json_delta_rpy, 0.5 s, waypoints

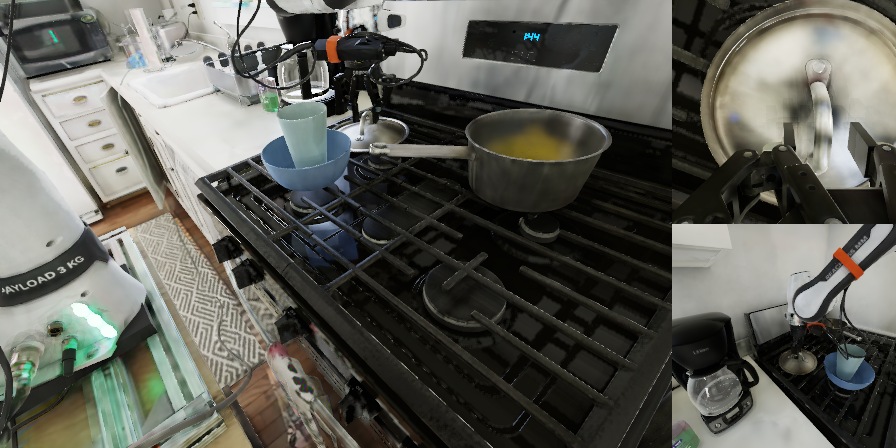R 619 67 79, 0 0 -100, -42 91 0, 44. Camera 117 -498 371, 44 66 -62, 77 -63 -12

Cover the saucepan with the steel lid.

{"arm": {"position": {"x": 1.7, "y": 1.3, "z": -2.0}, "grip": 0.00}}
